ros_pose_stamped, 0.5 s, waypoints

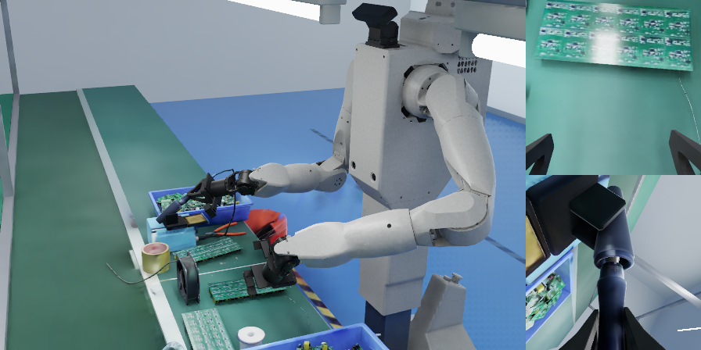R 612 -305 194, 72 -61 -34, 55 20 81, 19. L 552 191 96, 1 -62 -79, -100 -1 0, 90. Base. Camera 1115 1549 961, -36 -87 -34, -92 38 0
right_pose: {position: {x: 0.6121, y: -0.3046, z: 0.1938}, orientation: {x: 0.625, y: 0.529, z: 0.097, w: 0.566}}
right_gripper: {position: 0.0195}
left_pose: {position: {x: 0.5522, y: 0.1906, z: 0.0960}, orientation: {x: 0.673, y: -0.664, z: 0.232, w: 0.231}}
left_gripper: {position: 0.0897}
base: {forward: 0.0000, left: 0.0000, turn_left: 0.000}

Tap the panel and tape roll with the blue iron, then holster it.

right_pose: {position: {x: 0.6208, y: -0.3020, z: 0.1883}, orientation: {x: 0.626, y: 0.529, z: 0.099, w: 0.564}}
right_gripper: {position: 0.0000}
left_pose: {position: {x: 0.5522, y: 0.1906, z: 0.0959}, orientation: {x: 0.673, y: -0.663, z: 0.232, w: 0.231}}
left_gripper: {position: 0.0900}
